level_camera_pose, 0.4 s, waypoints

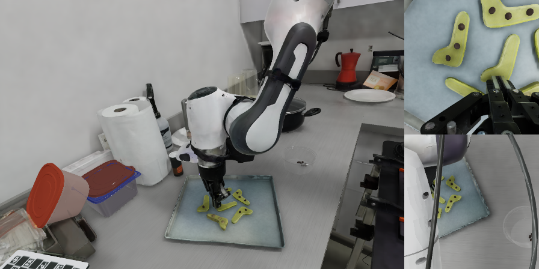R -18 464 451, 0 100 0, 49 0 -87, 6. Camera 488, -6 45 89, 99 13 0
R495616363500600500549500413006

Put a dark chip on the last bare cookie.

R496616363500600499549499413018
